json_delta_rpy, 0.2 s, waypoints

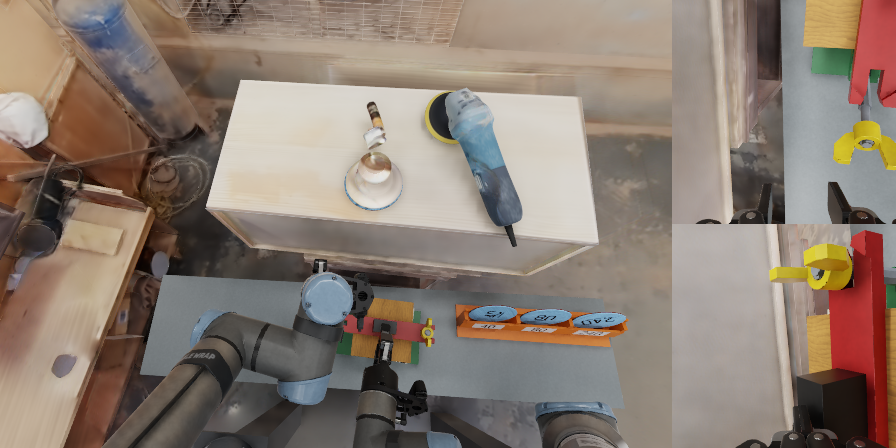R 319 -1 891, 86 -13 -50, -49 8 -87, 0. L 392 167 947, 20 16 -97, -98 1 -20, 41. Camera 252 84 1770, 35 5 -94, 6 -100 -3

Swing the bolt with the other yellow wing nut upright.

{"left": {"position": {"x": -3.3, "y": 21.5, "z": 1.1}, "rotation": {"roll": 1.2, "pitch": -0.4, "yaw": 0.6}, "grip": 0.48}}
